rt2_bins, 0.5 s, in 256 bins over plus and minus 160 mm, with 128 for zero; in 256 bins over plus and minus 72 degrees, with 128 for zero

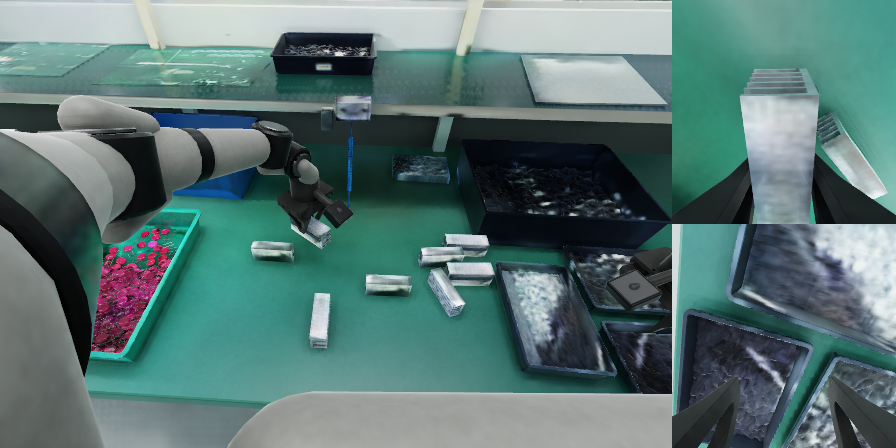R 338 -420 140, -1 0 -100, 97 25 -1, 55. L 574 130 91, 0 1 -100, -76 65 1, 33. Base. Camera 65 61 614, 70 1 -72, 1 -100 0

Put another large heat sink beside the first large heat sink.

0 128 128 128 128 128 128 95 56 137 125 127 128 78 201 128 128 128
